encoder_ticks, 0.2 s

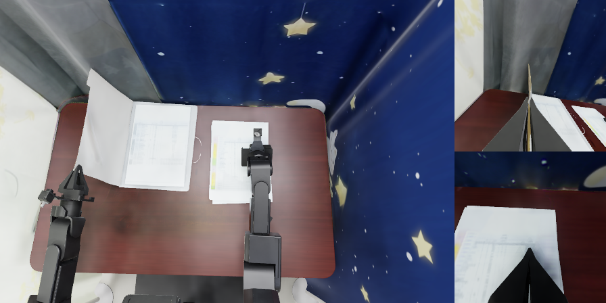R joints -17 2 0 -82 -3 3 56, 535 -208 22, 67 3 -74, 5 -100 0, 0. L joints -15 -27 5 117 41 5 -7, 395 314 204, 100 -6 7, -8 -97 24, 2. Camera 211 -120 1078, 27 1 -96, 3 -100 0
1854,2076,2049,1118,2014,2085,2690,0,1882,1746,2106,3376,2512,2109,1973,2

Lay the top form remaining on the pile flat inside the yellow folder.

1856,2076,2052,1130,2011,2090,2683,0,1882,1746,2106,3376,2512,2109,1973,0
